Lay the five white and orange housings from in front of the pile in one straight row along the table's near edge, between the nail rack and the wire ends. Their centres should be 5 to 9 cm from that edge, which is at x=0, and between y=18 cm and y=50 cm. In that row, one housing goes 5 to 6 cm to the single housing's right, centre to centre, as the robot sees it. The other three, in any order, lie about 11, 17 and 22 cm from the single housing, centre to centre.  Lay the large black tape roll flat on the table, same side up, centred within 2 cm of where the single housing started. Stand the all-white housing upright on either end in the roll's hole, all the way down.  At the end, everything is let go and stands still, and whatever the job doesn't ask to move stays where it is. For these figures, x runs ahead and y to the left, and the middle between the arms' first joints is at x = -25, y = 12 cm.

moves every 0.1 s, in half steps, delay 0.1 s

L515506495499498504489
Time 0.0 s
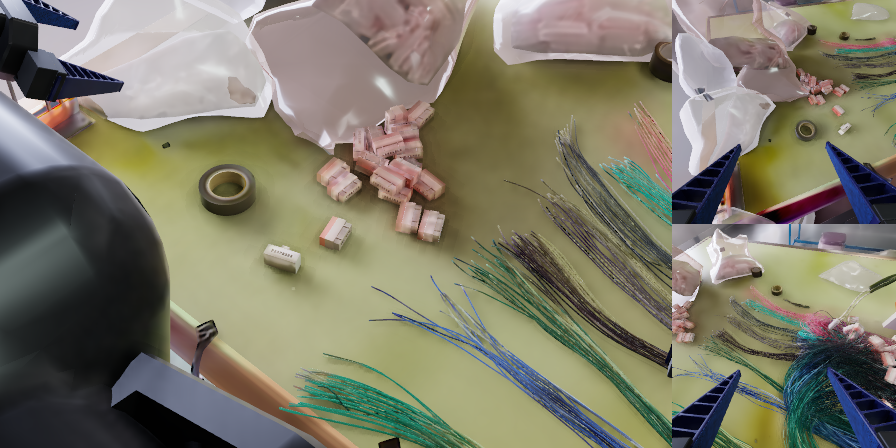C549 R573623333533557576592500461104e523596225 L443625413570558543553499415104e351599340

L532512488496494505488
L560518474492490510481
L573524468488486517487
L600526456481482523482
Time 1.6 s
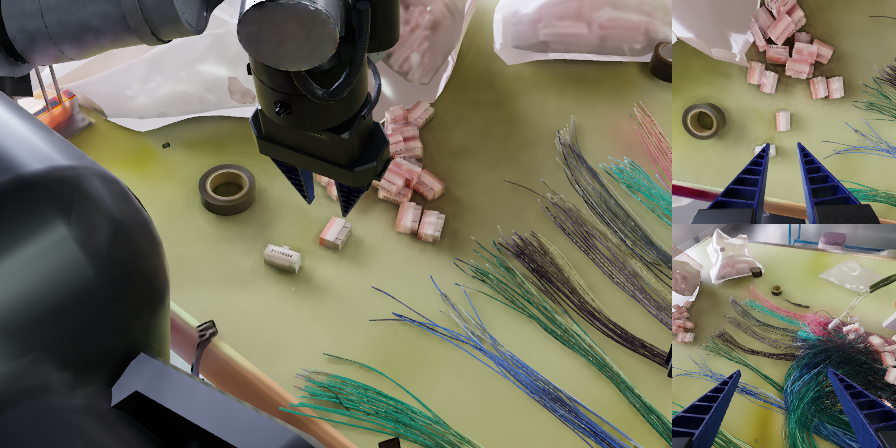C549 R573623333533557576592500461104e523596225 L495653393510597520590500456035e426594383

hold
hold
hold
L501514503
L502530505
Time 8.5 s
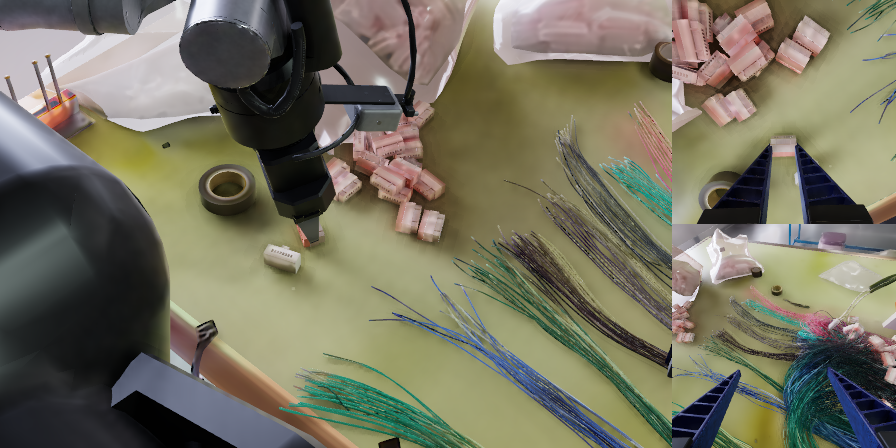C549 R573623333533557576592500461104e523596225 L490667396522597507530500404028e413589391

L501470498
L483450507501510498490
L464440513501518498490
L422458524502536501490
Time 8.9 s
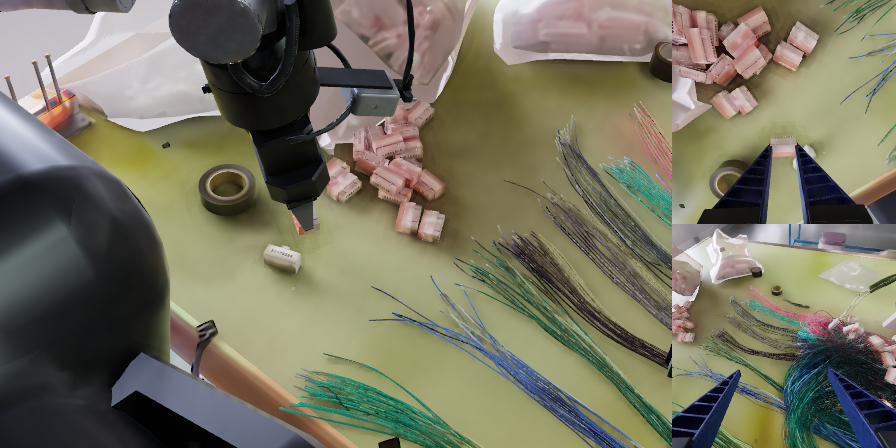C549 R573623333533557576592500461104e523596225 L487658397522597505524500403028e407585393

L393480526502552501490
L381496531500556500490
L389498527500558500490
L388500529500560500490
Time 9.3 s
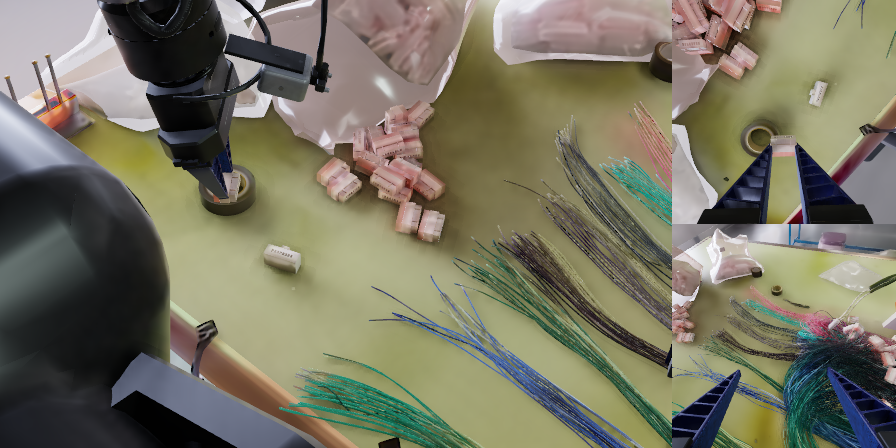C549 R573623333533557576592500461104e523596225 L464656402523597496481500402028e388577396

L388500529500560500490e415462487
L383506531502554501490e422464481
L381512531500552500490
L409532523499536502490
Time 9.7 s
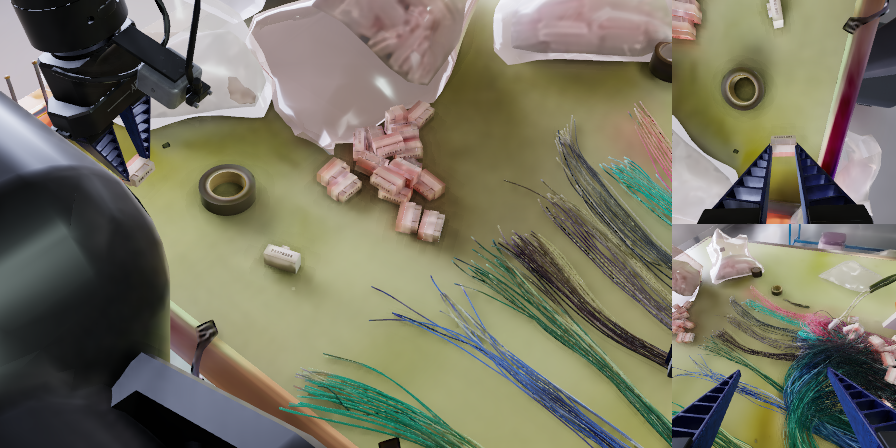C549 R573623333533557576592500461104e523596225 L441657407519597486440500420028e373570394

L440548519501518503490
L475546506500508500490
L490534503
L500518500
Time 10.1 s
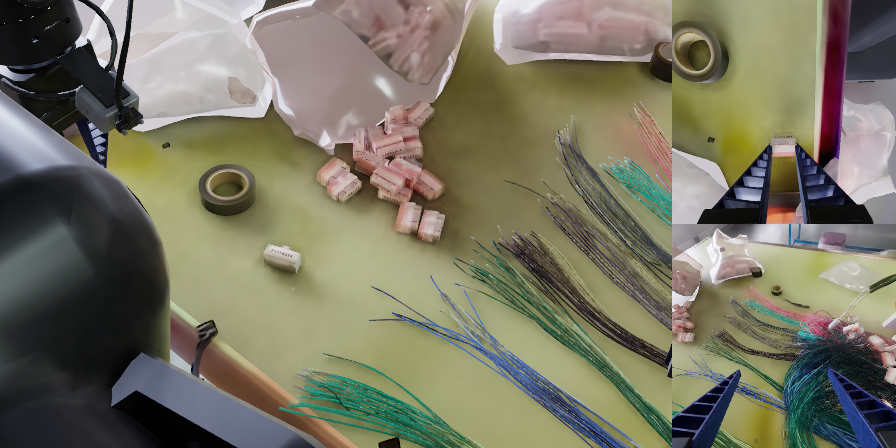C549 R573623333533557576592500461104e523596225 L434665409518597485434500425028e369570392

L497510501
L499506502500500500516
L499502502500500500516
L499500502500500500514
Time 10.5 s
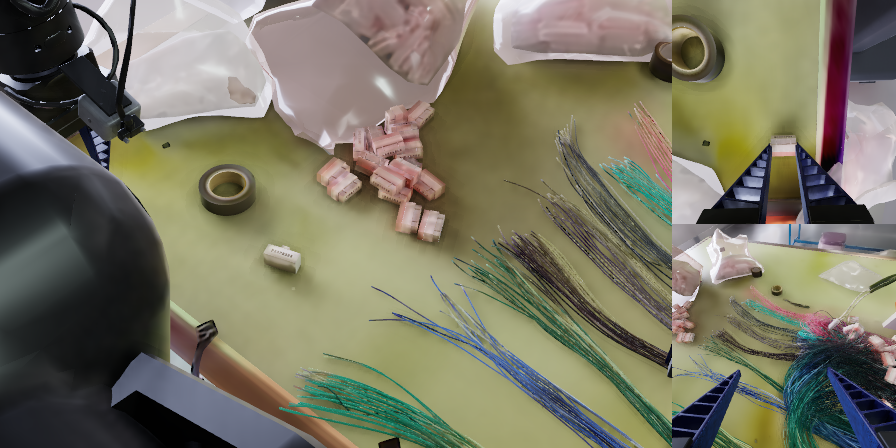C549 R573623333533557576592500461104e523596225 L434667409518597485435500424042e369571392

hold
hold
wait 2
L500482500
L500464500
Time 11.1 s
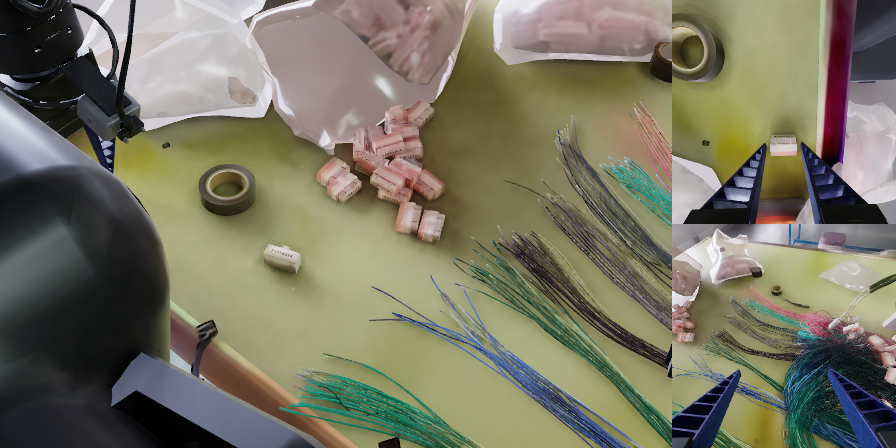C549 R573623333533557576592500461104e523596225 L433666409517597485435500424043e370570392

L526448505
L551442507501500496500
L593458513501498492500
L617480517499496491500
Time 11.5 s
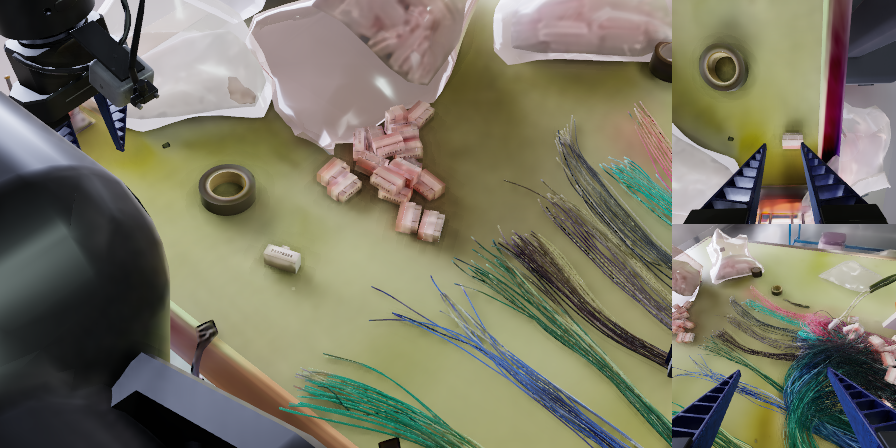C549 R573623333533557576592500461104e523596225 L443656411520597485435501424043e375570394

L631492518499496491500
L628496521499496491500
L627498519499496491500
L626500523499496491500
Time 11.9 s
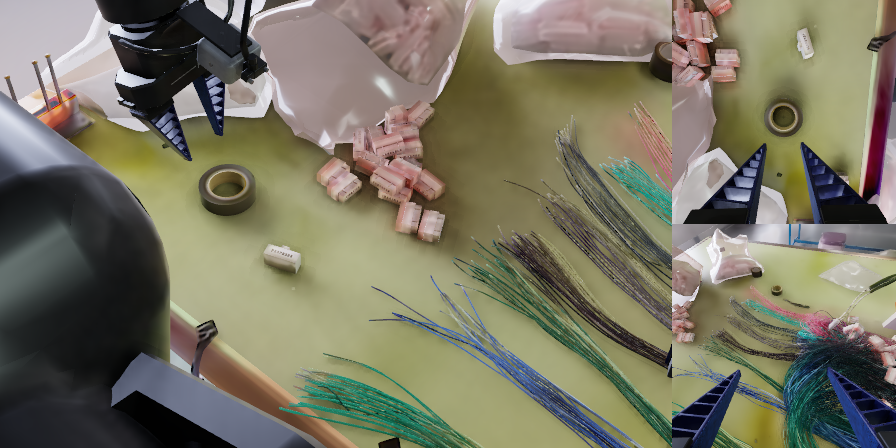C549 R573623333533557576592500461104e523596225 L470655414527595485438505422043e394577397

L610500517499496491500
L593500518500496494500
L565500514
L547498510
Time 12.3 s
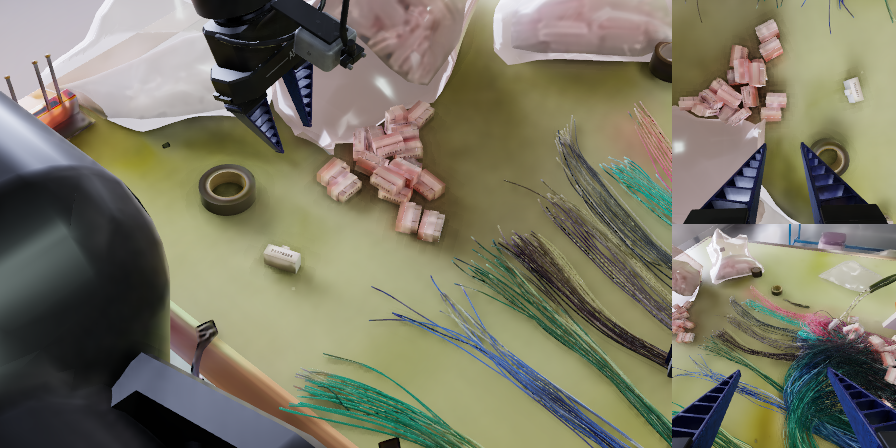C549 R573623333533557576592500461104e523596225 L489655417531594484439507421043e411579396

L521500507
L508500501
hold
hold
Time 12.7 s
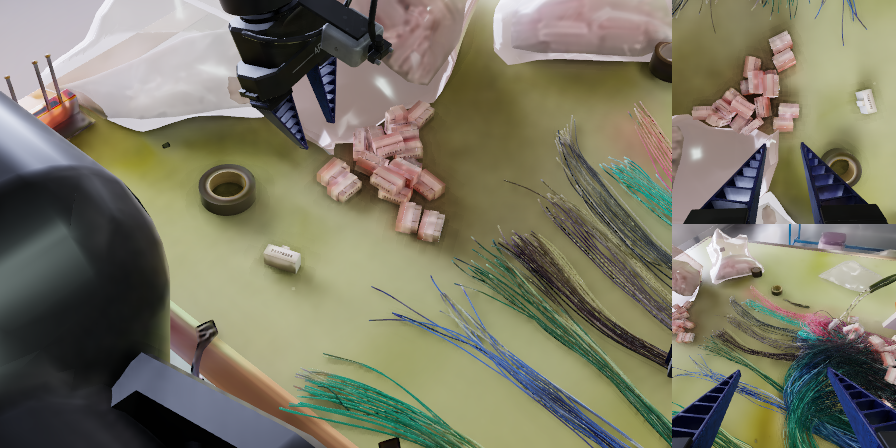C549 R573623333533557576592500461104e523596225 L492655418531594485439507421043e416579395

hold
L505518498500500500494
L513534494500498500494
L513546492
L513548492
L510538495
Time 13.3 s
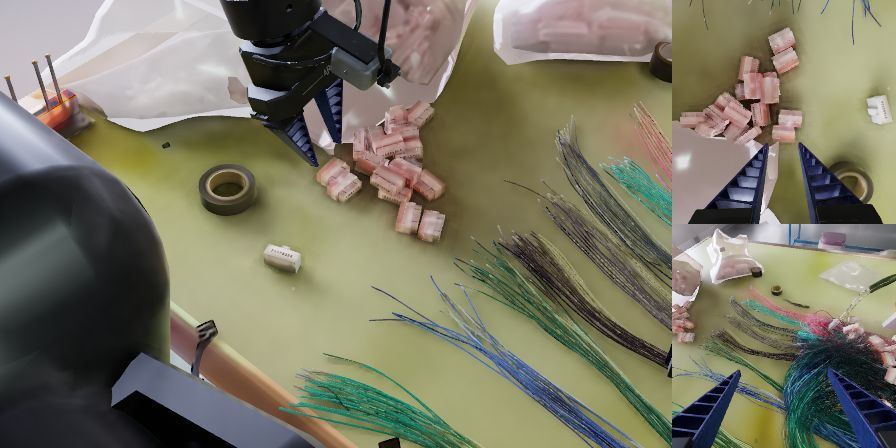C549 R573623333533557576592500461104e523596225 L495663416532594485441507420038e419580394

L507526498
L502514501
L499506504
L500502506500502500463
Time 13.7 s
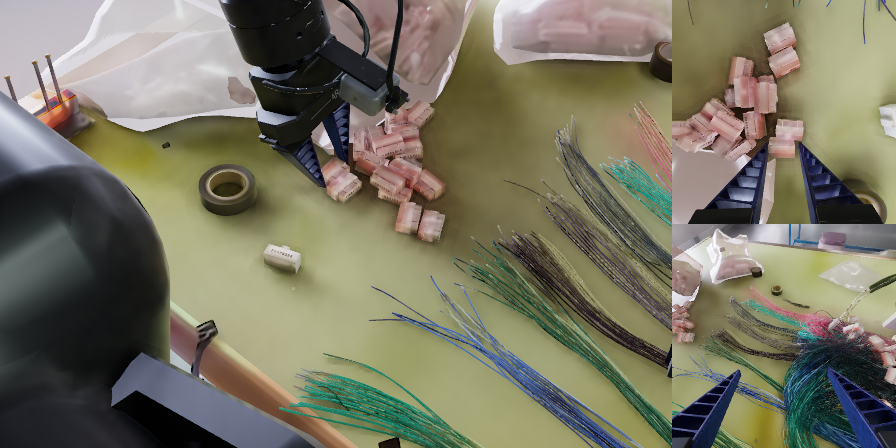C549 R573623333533557576592500461104e523596225 L496667415532594486441508420038e421579394

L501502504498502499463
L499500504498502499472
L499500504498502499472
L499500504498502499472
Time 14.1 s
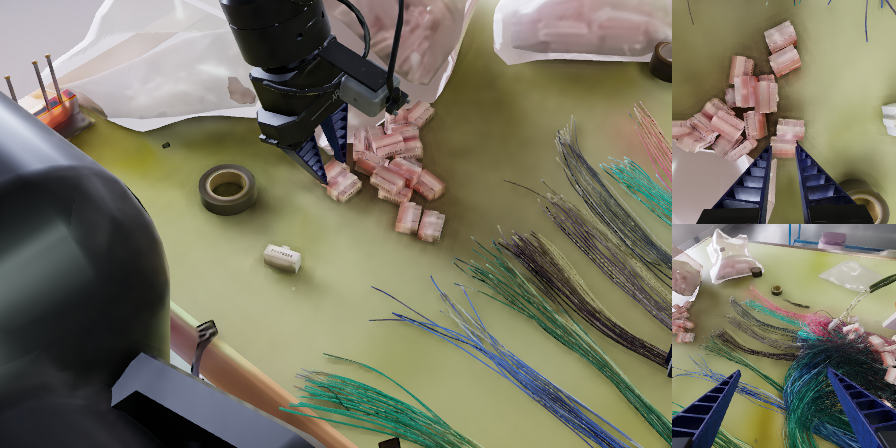C549 R573623333533557576592500461104e523596225 L496667416532594486441508420029e421577395

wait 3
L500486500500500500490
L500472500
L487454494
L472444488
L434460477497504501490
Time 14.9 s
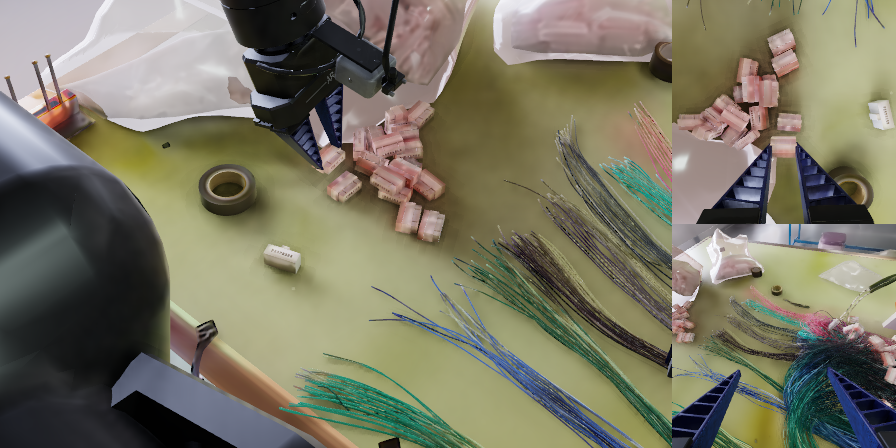C549 R573623333533557576592500461104e523596225 L493659416532594487441508419029e414574397

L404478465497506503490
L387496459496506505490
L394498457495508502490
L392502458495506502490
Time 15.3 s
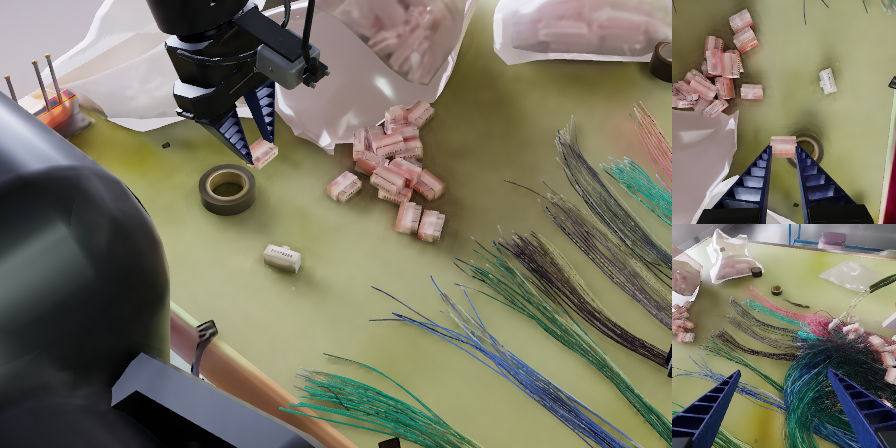C549 R573623333533557576592500461104e523596225 L472656409529594483438505422029e395568400

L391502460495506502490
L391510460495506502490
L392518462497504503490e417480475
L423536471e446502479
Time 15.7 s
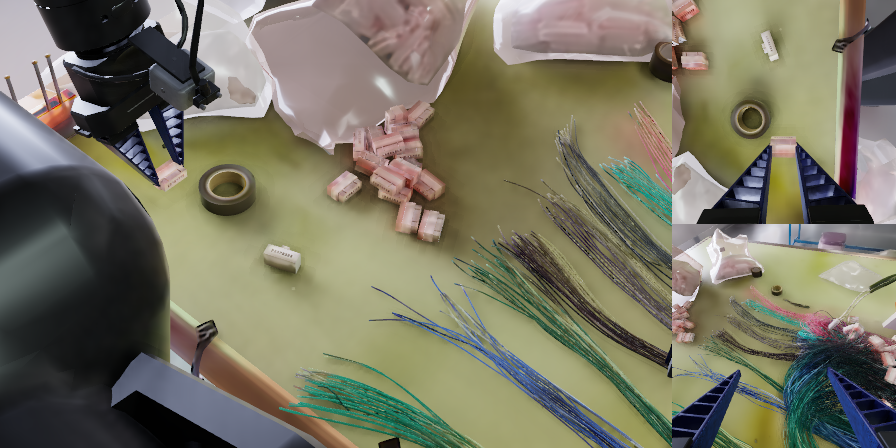C549 R573623333533557576592500461104e523596225 L450658402527594480436502424029e378564397

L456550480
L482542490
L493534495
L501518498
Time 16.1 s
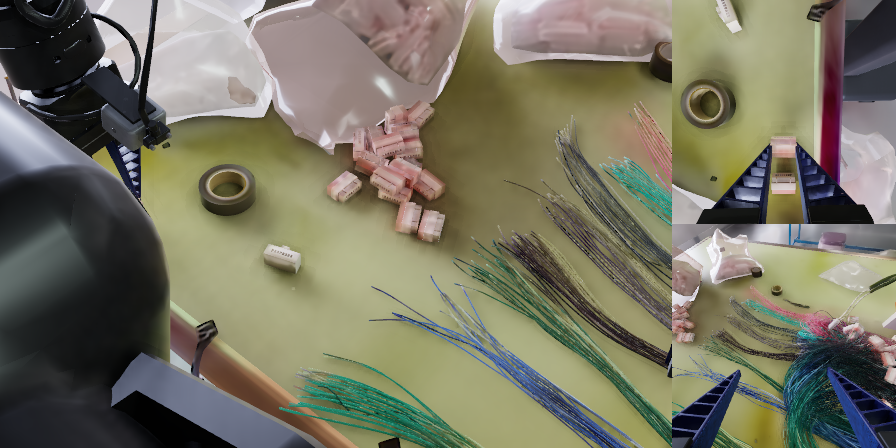C549 R573623333533557576592500461104e523596225 L444666400527594480435502424029e373565395

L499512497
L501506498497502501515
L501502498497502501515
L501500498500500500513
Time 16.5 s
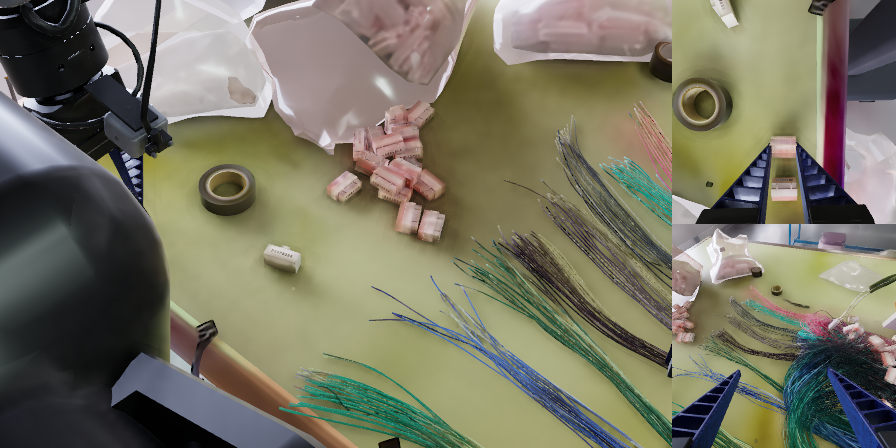C549 R573623333533557576592500461104e523596225 L444667400526594479435501424041e373567395

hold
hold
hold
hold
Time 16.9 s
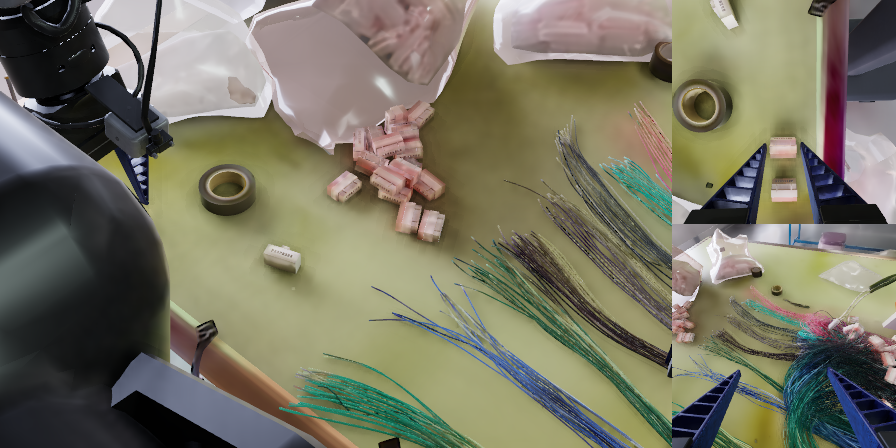C549 R573623333533557576592500461104e523596225 L444667400526594479435501424043e373566395

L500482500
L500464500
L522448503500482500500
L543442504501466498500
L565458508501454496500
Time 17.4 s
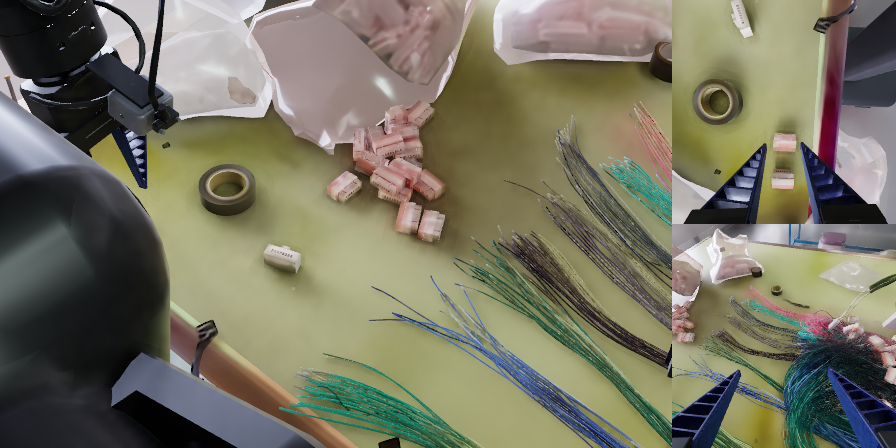C549 R573623333533557576592500461104e523596225 L448658401528594482446500416043e374564396

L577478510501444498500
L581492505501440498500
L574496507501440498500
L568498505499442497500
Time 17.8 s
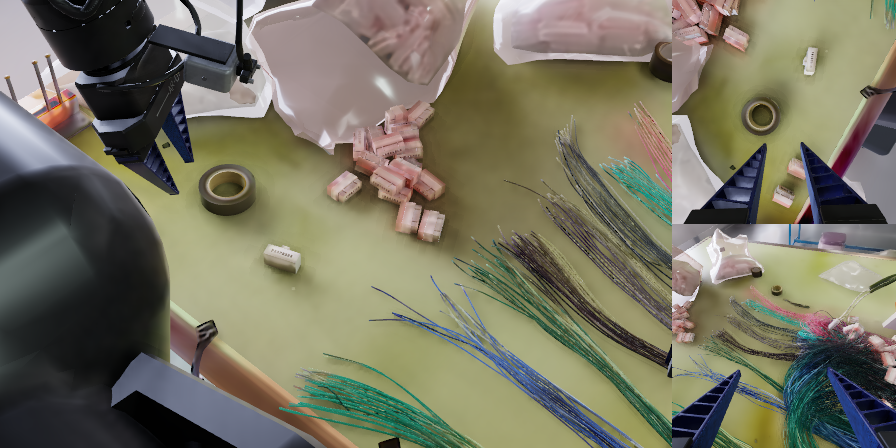C549 R573623333533557576592500461104e523596225 L463656403534594497489501401043e381567397

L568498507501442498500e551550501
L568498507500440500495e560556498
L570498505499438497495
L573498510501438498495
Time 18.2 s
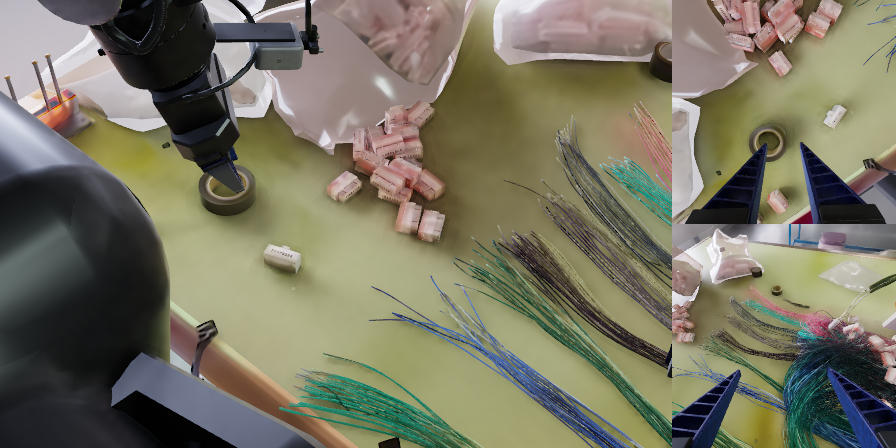C549 R573623333533557576592500461104e523596225 L476656405532594513534501406039e393576397

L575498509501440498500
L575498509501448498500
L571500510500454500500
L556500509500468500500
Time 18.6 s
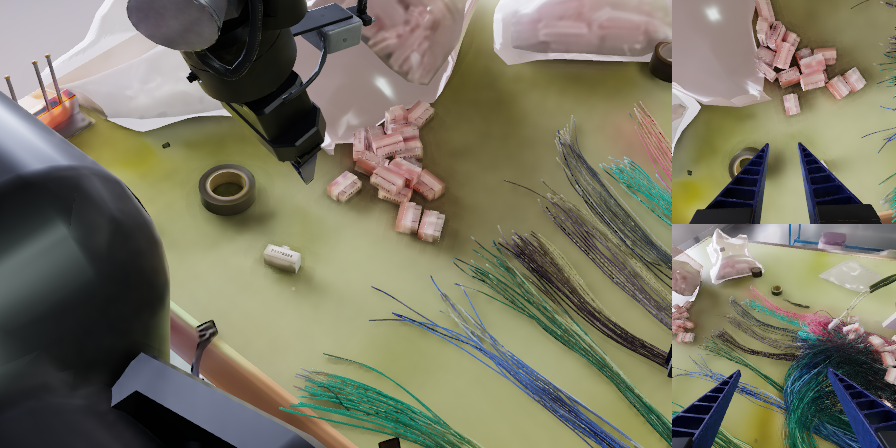C549 R573623333533557576592500461104e523596225 L491656407525594524568501427037e409582395

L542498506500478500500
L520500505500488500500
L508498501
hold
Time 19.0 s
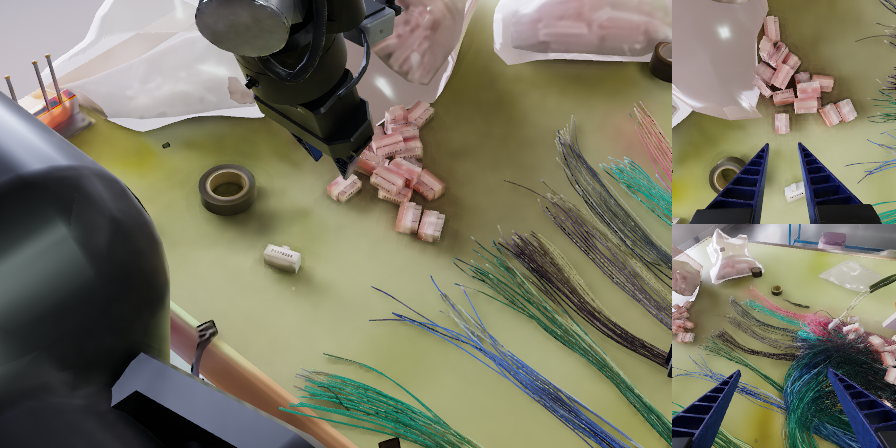C549 R573623333533557576592500461104e523596225 L496656408523594526575500434037e417584393

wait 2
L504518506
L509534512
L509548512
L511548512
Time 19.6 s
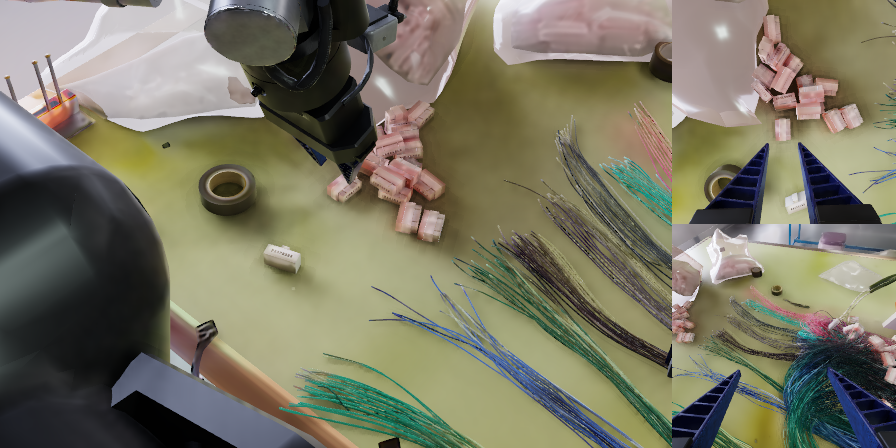C549 R573623333533557576592500461104e523596225 L498661410523594526575500434037e419585391

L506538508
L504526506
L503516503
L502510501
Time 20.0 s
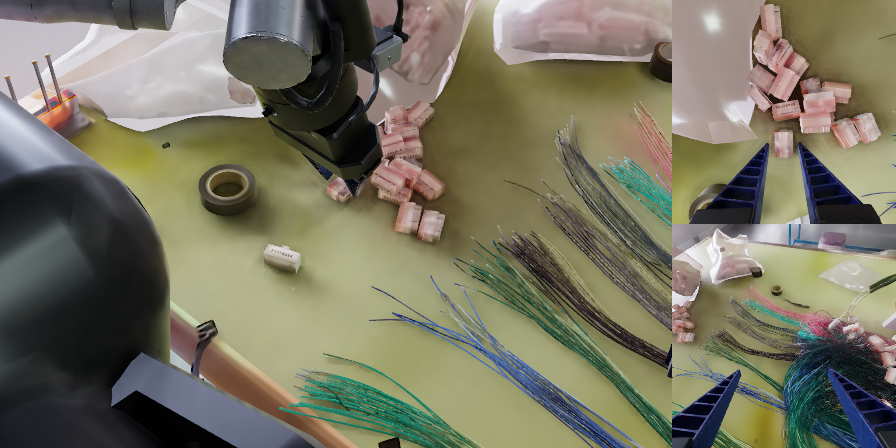C549 R573623333533557576592500461104e523596225 L499667411523594526575500434037e421587390

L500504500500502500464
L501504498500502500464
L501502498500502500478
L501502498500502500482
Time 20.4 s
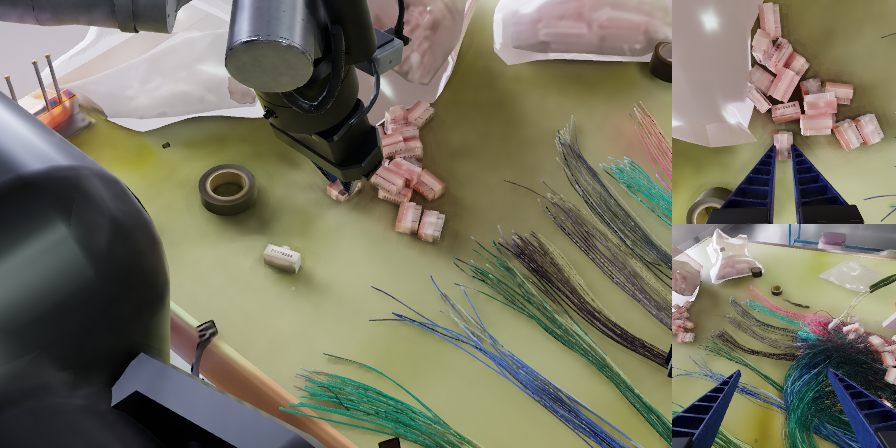C549 R573623333533557576592500461104e523596225 L499667412523594526575500433019e421587390

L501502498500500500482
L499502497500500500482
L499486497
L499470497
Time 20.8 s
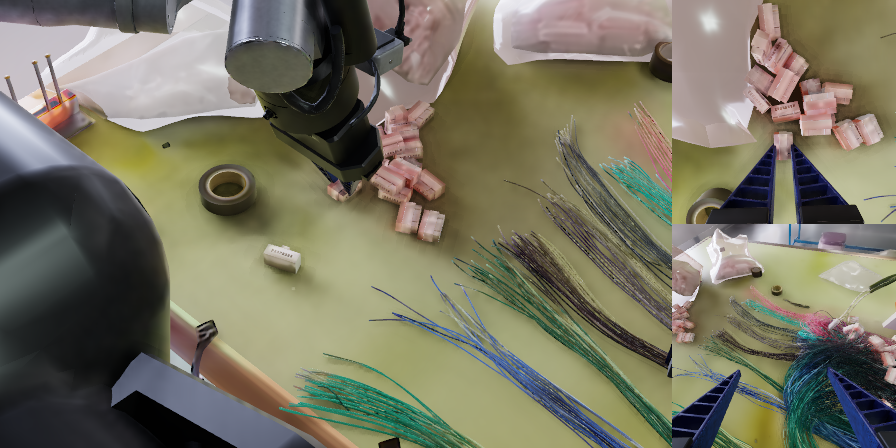C549 R573623333533557576592500461104e523596225 L498667411523594526574501433019e420587390

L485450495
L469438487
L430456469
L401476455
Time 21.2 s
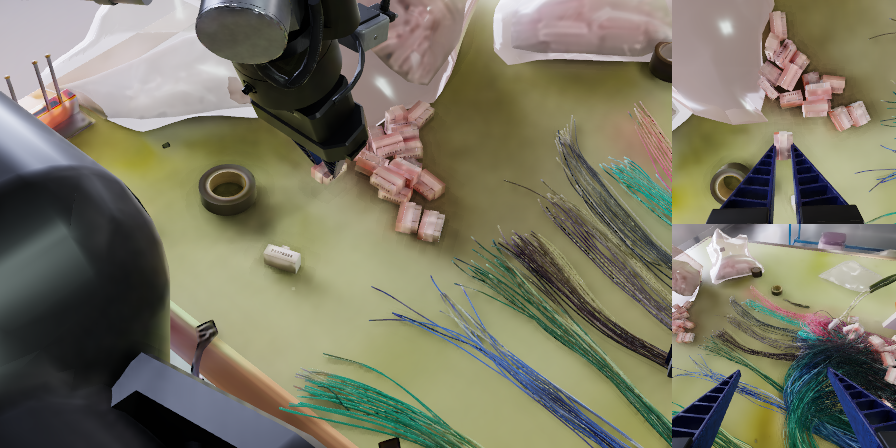C549 R573623333533557576592500461104e523596225 L491657408523594527575500434019e411584393

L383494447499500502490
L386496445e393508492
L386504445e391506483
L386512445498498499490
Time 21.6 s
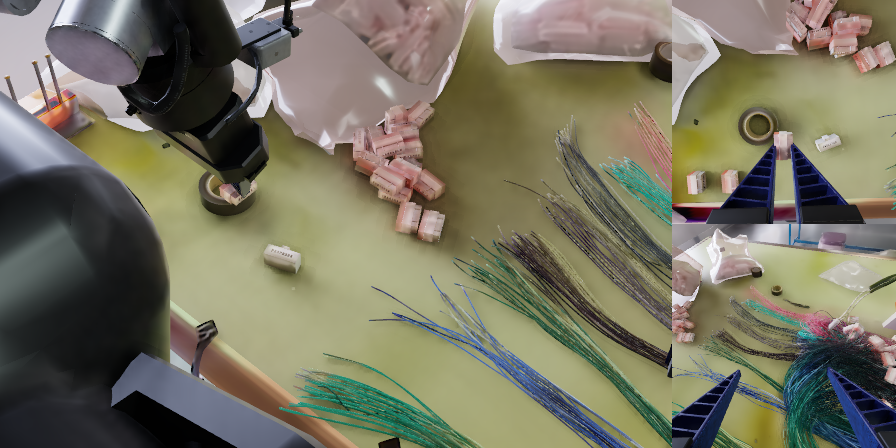C549 R573623333533557576592500461104e523596225 L467657398522594527575501434019e391584393

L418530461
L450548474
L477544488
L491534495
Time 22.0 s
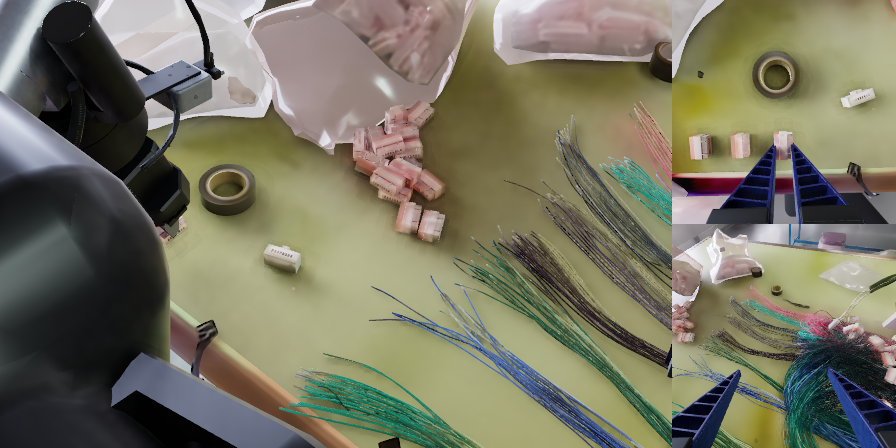C549 R573623333533557576592500461104e523596225 L454664392522594526576501435019e379585390

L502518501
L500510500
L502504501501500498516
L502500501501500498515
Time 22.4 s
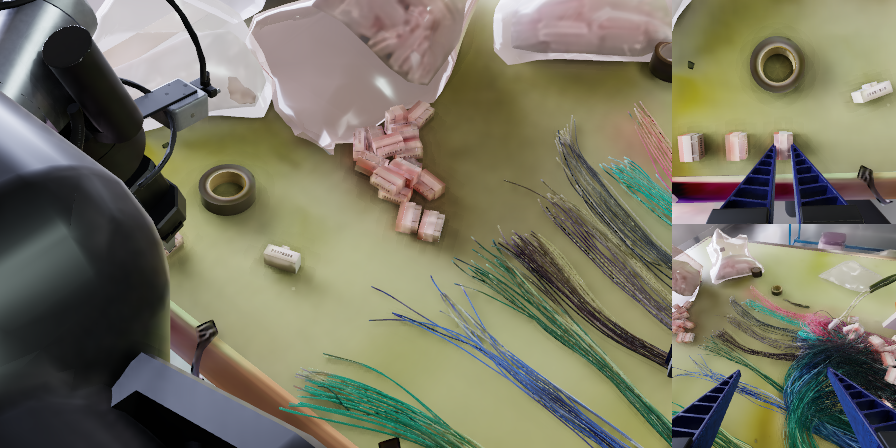C549 R573623333533557576592500461104e523596225 L455667392522594526576500435020e379586389

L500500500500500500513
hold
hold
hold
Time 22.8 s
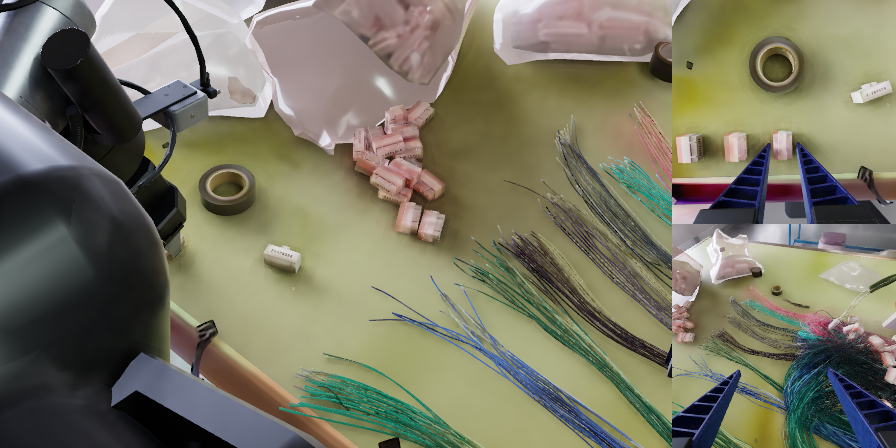C549 R573623333533557576592500461104e523596225 L455667392522594526576500435033e379586389

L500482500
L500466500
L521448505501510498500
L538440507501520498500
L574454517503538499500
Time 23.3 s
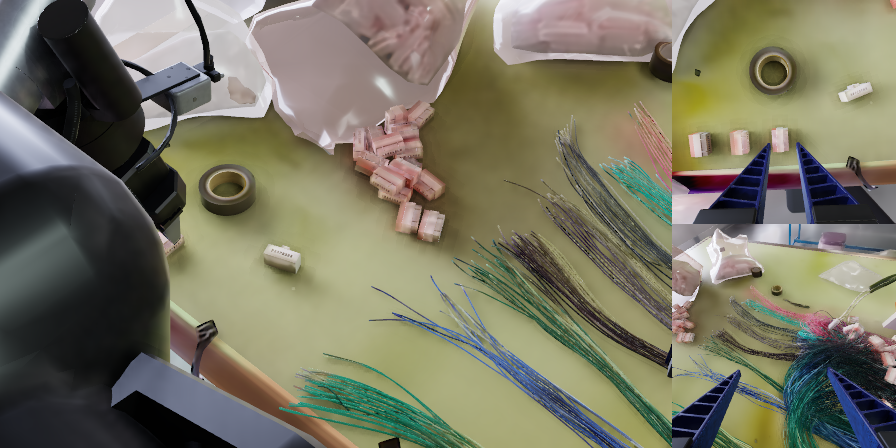C549 R573623333533557576592500461104e523596225 L458658392524594524571500430033e382583392

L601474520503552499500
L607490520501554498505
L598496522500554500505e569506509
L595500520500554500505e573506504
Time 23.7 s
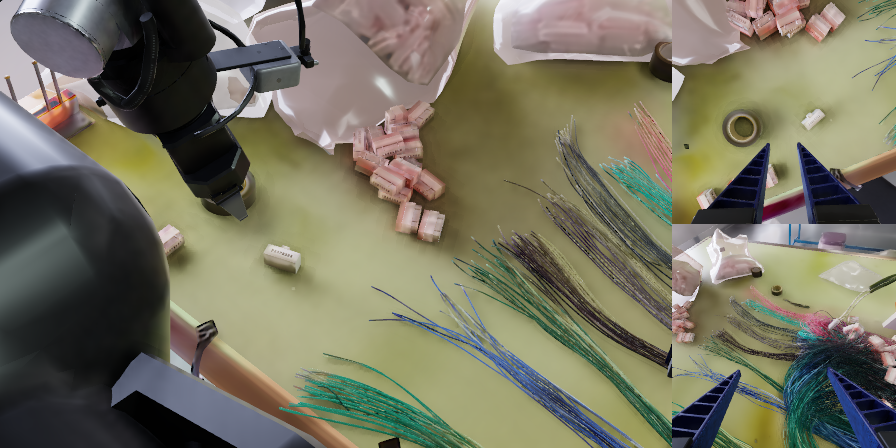C549 R573623333533557576592500461104e523596225 L477656395531594513536501407037e394581395

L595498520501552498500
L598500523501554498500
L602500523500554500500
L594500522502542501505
